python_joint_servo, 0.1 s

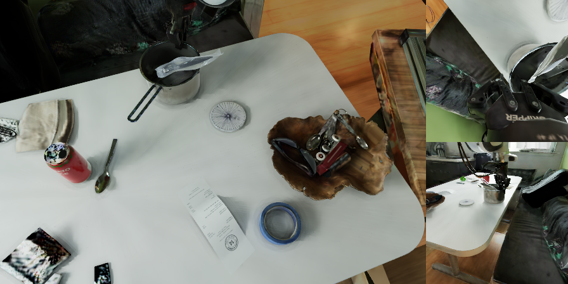R joints -7 55 0 -66 -1 130 7, 792 -94 104, 12 -3 -99, 24 97 0, 35. Camera 640 525 680, 4 -46 -89, -100 -8 -1
arm.servo_j([-0.119, 0.961, 0.006, -1.157, -0.015, 2.276, 0.127])
arm.gripper.move(0.035)

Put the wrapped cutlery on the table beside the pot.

arm.servo_j([-0.118, 0.957, 0.004, -1.165, -0.017, 2.280, 0.128])
